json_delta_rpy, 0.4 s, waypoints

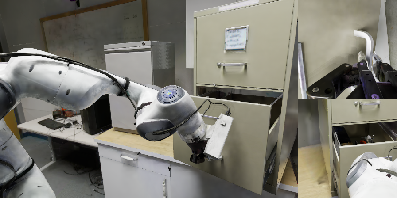R 431 -396 221, 60 -13 -79, -78 14 -61, 12. Camera -173 -556 591, 81 54 -23, 54 -84 -6

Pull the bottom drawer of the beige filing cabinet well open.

{"arm": {"position": {"x": -86.5, "y": 18.6, "z": 2.0}, "rotation": {"roll": 0.9, "pitch": -0.1, "yaw": -1.0}, "grip": 0.00}}
